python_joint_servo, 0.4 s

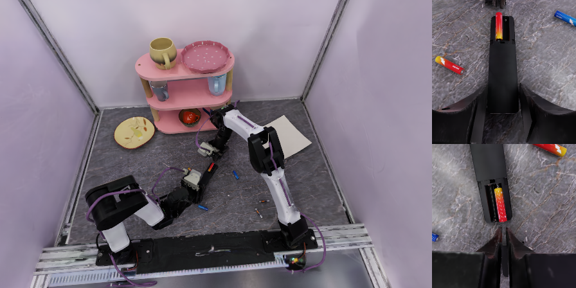R joints 26 139 120 -83 -33 -116, 359 -50 37, -41 42 -81, 67 74 5, 4. L joints -59 102 19 63 -24 -8, 244 23 25, 79 -53 -32, -56 -83 0, 38. Camera -176 -25 925, 57 -3 -82, -7 -100 -1
right.servo_j([0.450, 2.425, 2.093, -1.454, -0.577, -2.016])
right.gripper.move(0.004)
left.servo_j([-1.032, 1.780, 0.327, 1.101, -0.414, -0.145])
left.gripper.move(0.038)

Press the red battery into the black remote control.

right.servo_j([0.484, 2.382, 1.998, -1.385, -0.576, -1.975])
right.gripper.move(0.003)
left.servo_j([-1.028, 1.769, 0.336, 1.057, -0.403, -0.145])
left.gripper.move(0.000)
